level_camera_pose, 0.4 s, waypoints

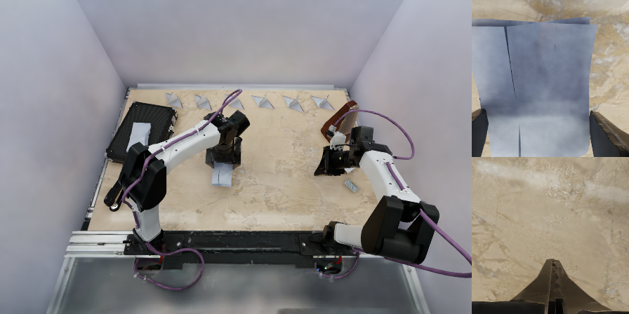R 306 763 351, -39 85 34, 92 38 10, 0. L -46 757 377, -5 98 19, 100 6 -3, 69. Camera 856, 0 88 48, 100 0 0
R577691338461585534592538510000 L488689344495598519600506497069

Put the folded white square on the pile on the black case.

L452680360502597522600500491063
